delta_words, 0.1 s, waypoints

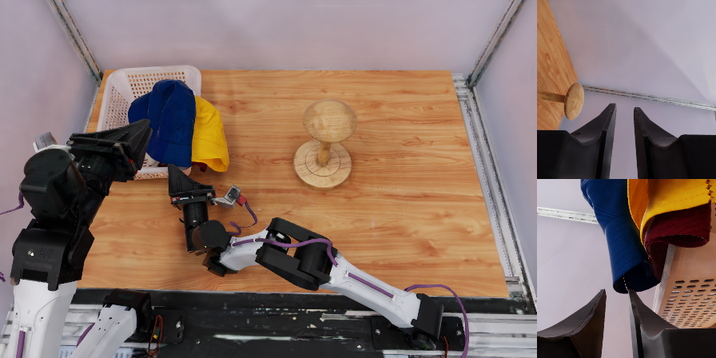R -238 821 495, -14 -28 95, -6 96 27, 22. L -232 561 422, 17 15 97, -1 -99 15, 17. Camera 962, -2 87 50, 100 2 0

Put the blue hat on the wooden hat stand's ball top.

R left 6 down 15 away 2 tipnear 4 ccw 2 tipleft 8 open 1 L right 0 ccw 1 open 1
